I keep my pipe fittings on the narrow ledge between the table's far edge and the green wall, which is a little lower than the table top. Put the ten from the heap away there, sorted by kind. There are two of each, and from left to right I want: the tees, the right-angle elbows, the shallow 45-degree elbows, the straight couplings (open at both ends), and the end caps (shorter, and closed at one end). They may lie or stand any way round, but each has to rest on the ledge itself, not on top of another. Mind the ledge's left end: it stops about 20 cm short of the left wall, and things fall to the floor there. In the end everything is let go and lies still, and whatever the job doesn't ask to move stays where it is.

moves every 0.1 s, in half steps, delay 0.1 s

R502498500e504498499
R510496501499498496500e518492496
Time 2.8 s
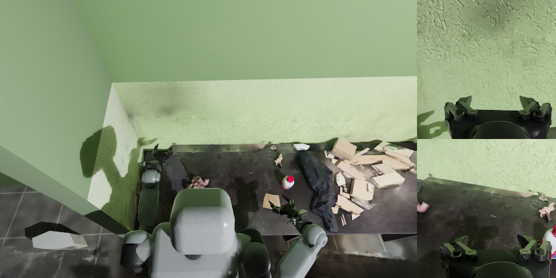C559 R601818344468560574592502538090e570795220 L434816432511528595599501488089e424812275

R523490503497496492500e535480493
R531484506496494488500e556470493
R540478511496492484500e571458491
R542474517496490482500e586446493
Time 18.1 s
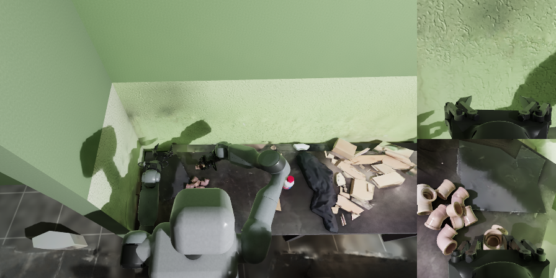C559 R493843412452587514454461580035e580722348 L434816432511528595599501488089e424812275

R564524635543494505490
R564528633545494504490
R563530631547492504490
R563532629547492504490
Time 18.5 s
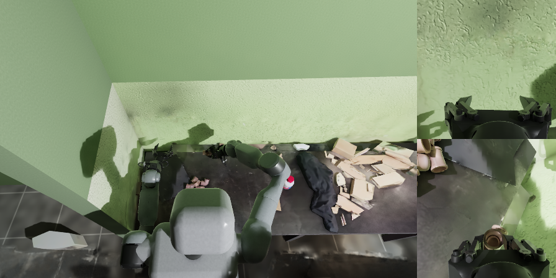C559 R504846437448577537451438561035e579730348 L434816432511528595599501488089e424812275

R550554608537494503490
R538578588527496503490
R514586547514498500490
R502584514
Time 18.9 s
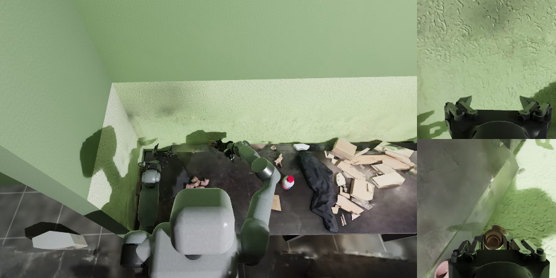C559 R513859456445567551451425545035e571747349 L434816432511528595599501488089e424812275

R490554497
R492532499
R492512501500498500514
R494504501500500500514
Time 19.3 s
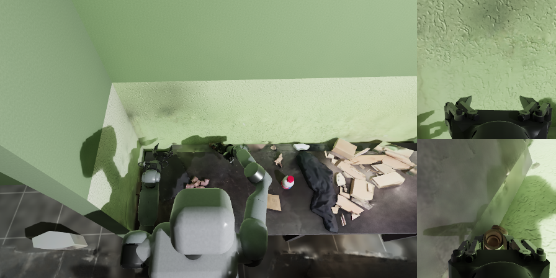C559 R512865456445567550451426545041e566755348 L434816432511528595599501488089e424812275

R494500499500500502511
R496500499
hold
hold
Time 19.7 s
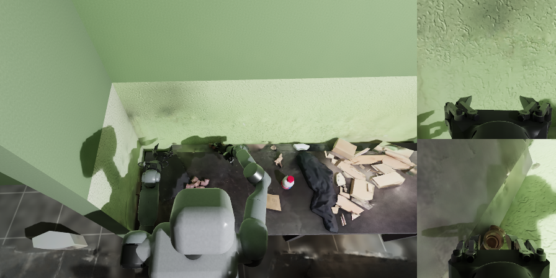C559 R512865456445567550451426545048e566755348 L434816432511528595599501488089e424812275

R494500499
R496500499
hold
hold
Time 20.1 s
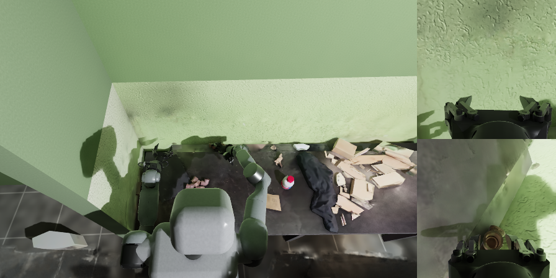C559 R512865456445567550451425545048e567754348 L434816432511528595599501488089e424812275

hold
R507492493
R516482486
R541456471499496496500
R559436458501494492500
R547436425500482484500
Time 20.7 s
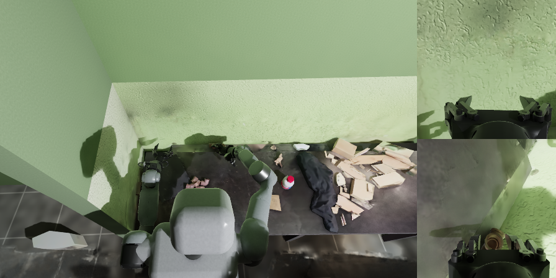C559 R516859449445568548448427544048e575744348 L434816432511528595599501488089e424812275

R522448392499472476500
R492466376499468474500
R475478370499468474500
R469486367499468474500
